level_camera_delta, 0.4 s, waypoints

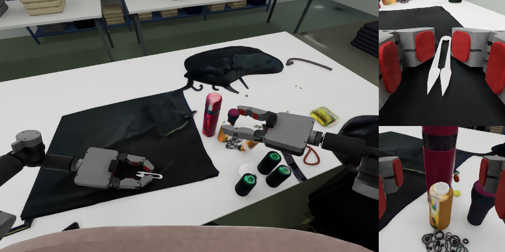R 179 514 435, -75 35 57, 61 0 80, 106. L -151 656 257, 96 29 -1, -2 3 -100, 17. Base. Camera 677, 0 79 61, 100 0 0

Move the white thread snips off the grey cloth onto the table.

R500500500500500500500 L493477484500499501499 B500500499
